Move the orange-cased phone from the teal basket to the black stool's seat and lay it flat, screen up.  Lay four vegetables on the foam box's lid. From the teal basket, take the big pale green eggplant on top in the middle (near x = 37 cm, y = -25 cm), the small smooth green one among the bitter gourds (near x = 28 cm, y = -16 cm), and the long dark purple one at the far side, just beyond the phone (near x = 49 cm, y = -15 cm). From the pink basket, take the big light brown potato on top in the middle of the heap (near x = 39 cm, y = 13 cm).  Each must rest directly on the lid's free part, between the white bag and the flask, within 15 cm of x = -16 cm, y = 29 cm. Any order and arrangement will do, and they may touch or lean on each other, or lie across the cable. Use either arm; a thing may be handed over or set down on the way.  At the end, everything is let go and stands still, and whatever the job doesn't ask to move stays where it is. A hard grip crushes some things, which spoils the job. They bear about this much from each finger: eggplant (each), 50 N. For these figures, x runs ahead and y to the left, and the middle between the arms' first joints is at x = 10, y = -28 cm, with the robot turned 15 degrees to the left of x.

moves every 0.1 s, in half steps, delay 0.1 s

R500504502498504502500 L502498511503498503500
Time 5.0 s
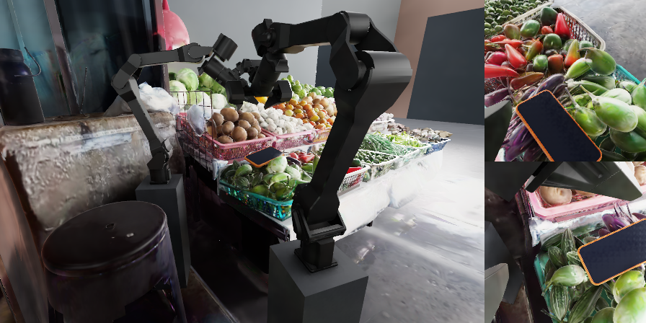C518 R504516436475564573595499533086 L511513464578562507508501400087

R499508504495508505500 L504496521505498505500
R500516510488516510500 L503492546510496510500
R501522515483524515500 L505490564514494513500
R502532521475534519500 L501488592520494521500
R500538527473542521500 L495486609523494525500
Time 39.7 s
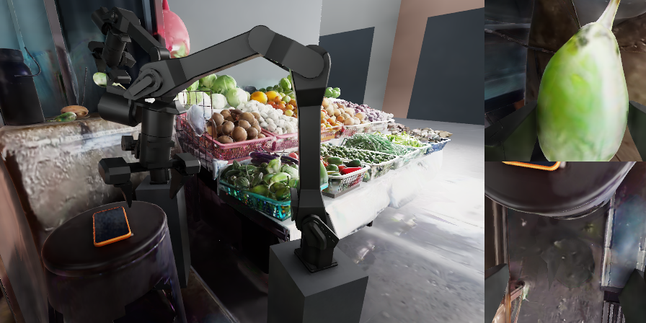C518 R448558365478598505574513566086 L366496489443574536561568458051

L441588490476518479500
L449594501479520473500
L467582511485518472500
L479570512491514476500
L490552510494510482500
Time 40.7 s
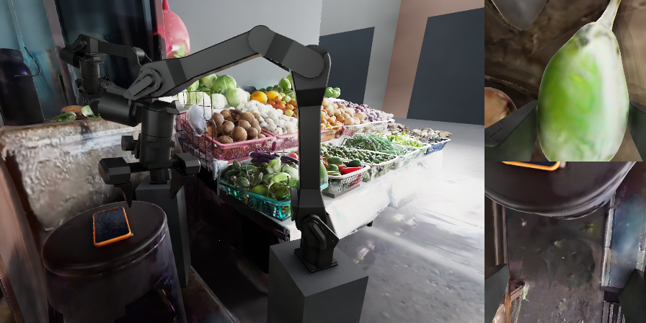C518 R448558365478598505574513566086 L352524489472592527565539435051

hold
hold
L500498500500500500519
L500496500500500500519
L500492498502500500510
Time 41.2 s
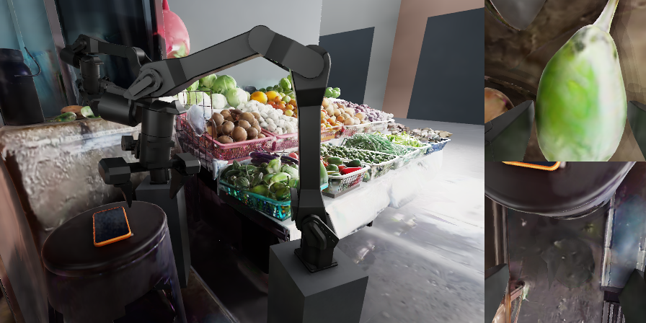C518 R448558365478598505574513566086 L352524489472592527565539435065

L500486498
L505472495503500507500
L509458494503500513500
L521438496506500522500
L529426498506500528500
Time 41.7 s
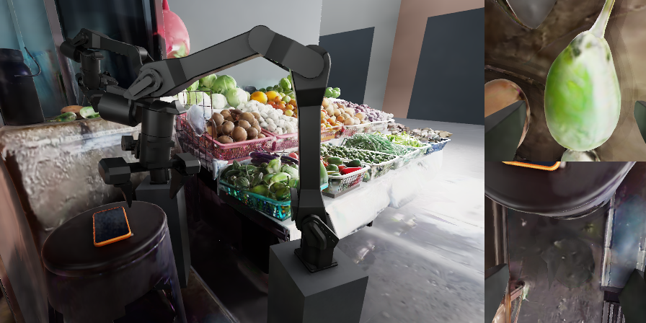C518 R448558365478598505574513566086 L354518488467590529563544436069

L545414510509502533500
L560410517511502533500
L576418537517510528500
L584428548517516524500
L597448562518526512495
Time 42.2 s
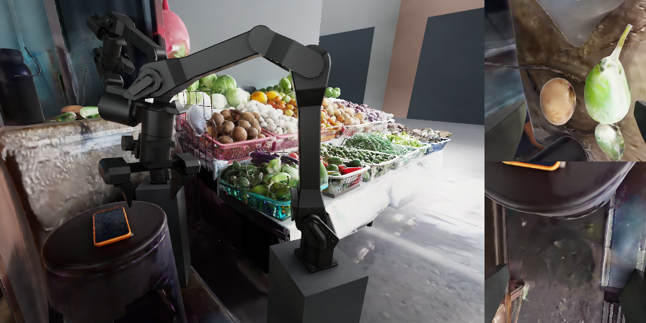C518 R448558365478598505574513566086 L368498493448575540546564439069

L606460569518534502495
L616476570516544493491
L624484569515550489494
L632490561511552486493
L638492552507554485500
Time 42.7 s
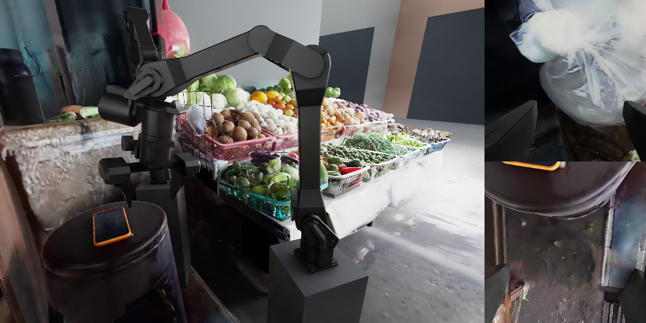C518 R448558365478598505574513566086 L397490510468569565525572436053

L644494535506554483495
L644496522502554482500
L648496507500554482500
L646496494499554484500
L646496476497552485500
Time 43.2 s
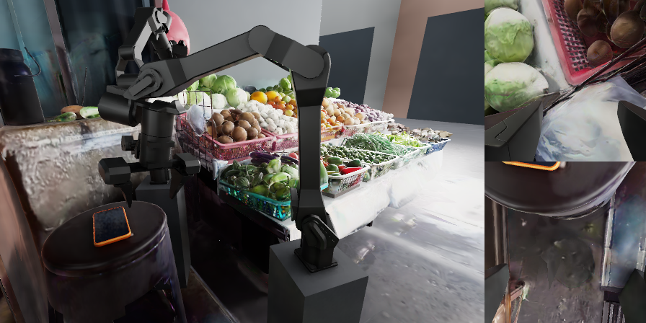C518 R448558365478598505574513566086 L433489516512569571504572430047

L642496465495552485500
L637498449493550486500
L631502440492548488500
L629506431490544490500
L623510430489538494500
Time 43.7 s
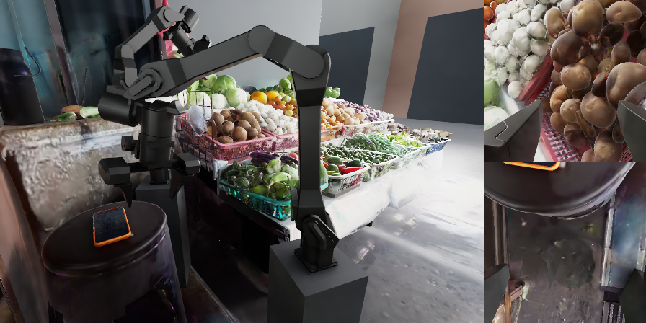C518 R448558365478598505574513566086 L468489504549569553480568429047

L620516425490534498500
L619520421492532500500
L616526416493526503500
L612530413493524505500
L601540421494516507500
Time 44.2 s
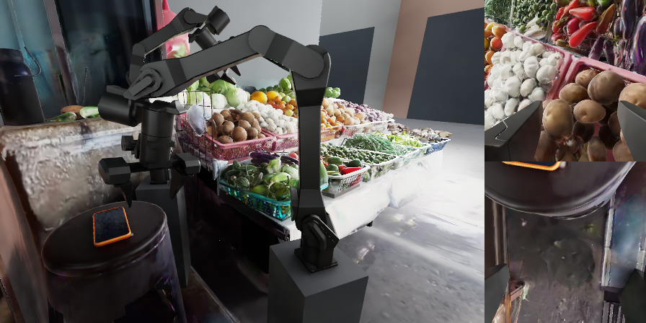C518 R448558365478598505574513566086 L498495484561573532461562432047

L591550429494512509500
L579568445495504513500
L574582460495498515500
L567602484496490520500
L563616503495482522500
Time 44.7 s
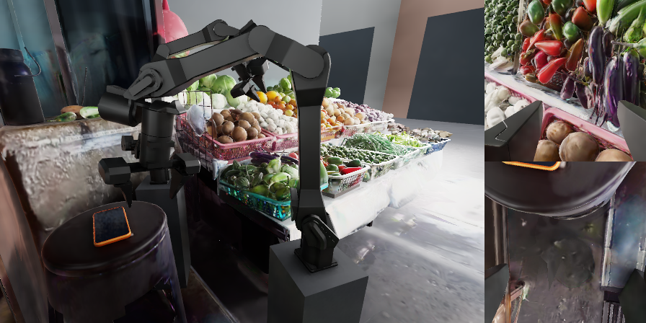C518 R448558365478598505574513566086 L520512470553581525450554432047

L560624517497480524500
L561628523497478526500
L554618524499480524500
L551608521500482520500
L541586517499486514500
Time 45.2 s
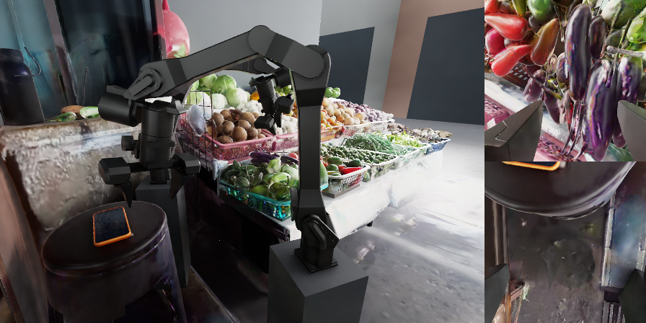C518 R448558365478598505574513566086 L534544474530591530452541422047

L536570516499488512500
L522544511500492508500
L515526507501494506500
L507510504
L504502501
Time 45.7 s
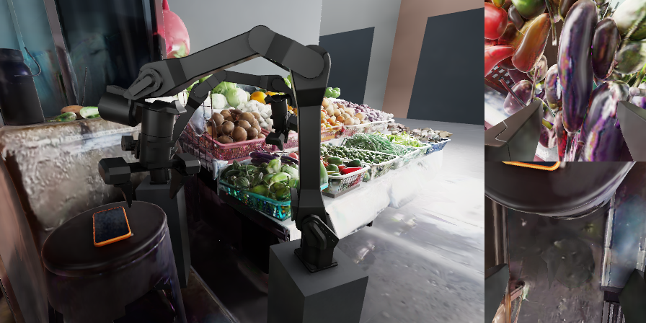C518 R448558365478598505574513566086 L540558477519593532455537419047

hold
hold
L503508505
L504516509498500502500
L506534518494502507500
L509546524494502509500
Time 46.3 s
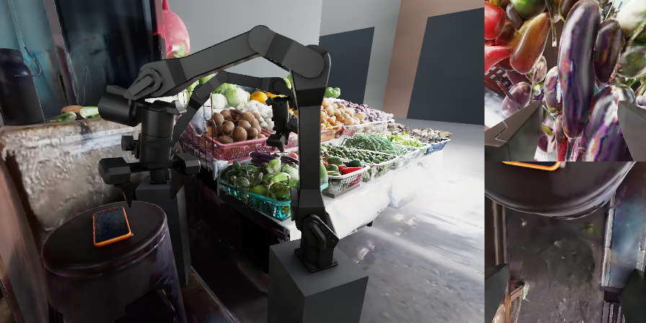C518 R448558365478598505574513566086 L541560478517593531455536418047

L510550522494502507500
L510546519
L509536514
L506530509
L503518507
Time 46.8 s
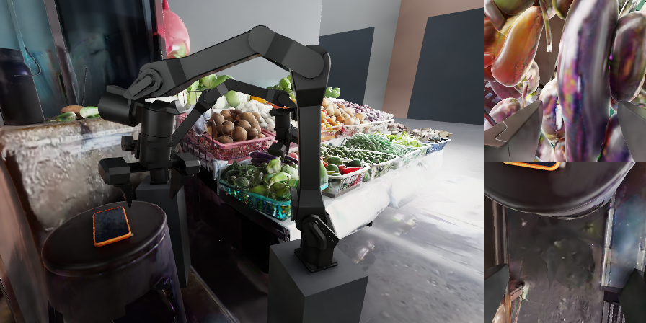C518 R448558365478598505574513566086 L543572483514595528453531418047

L503510505
L502506502500500502495
L500504502500500502495
L500502500500500502490
L500500500500500500490
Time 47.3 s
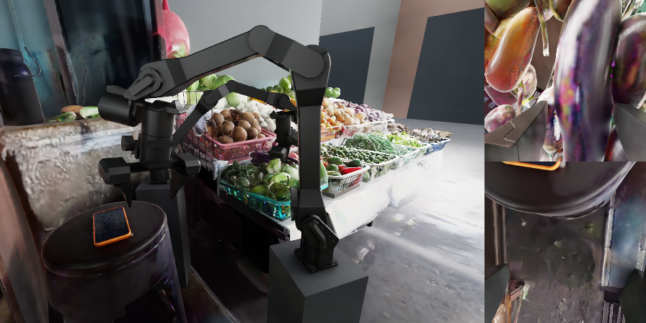C518 R448558365478598505574513566086 L544574483513595528452530418040

L500500502500500500490
L501502504500500500490
L500500502500500500490
L500500502500500500490
L500500502500500500490
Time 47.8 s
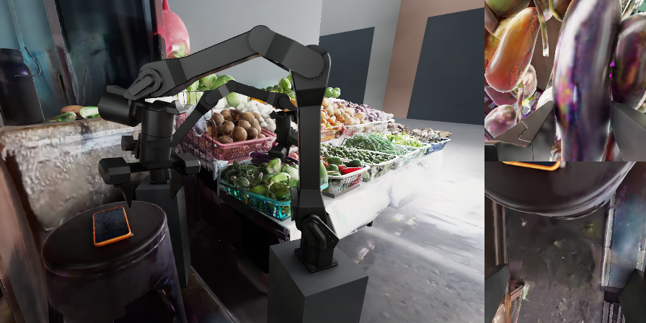C518 R448558365478598505574513566086 L544574483513595527452530418031

L500500500500500500495
L500502500500500500495
L500500500500500500495
L500500502500500500505
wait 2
L500494500
L498492500500500498500
L497476493502502492500
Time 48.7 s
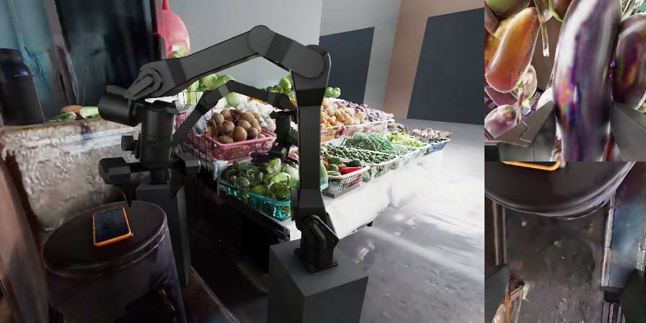C518 R448558365478598505574513566086 L543574483513595527452530418030

L495462487502502490500
L491438474501508484500
L486424460500512482500
L475408452496516479500
L470394447497518477500
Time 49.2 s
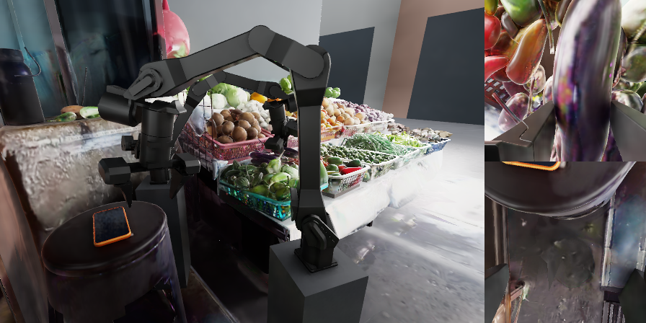C518 R448558365478598505574513566086 L541561478526593527451537421030

L457384450497520475500
L450380457495520476500
L439378469494520478500
L435376480496518479500
L429378487498516479500
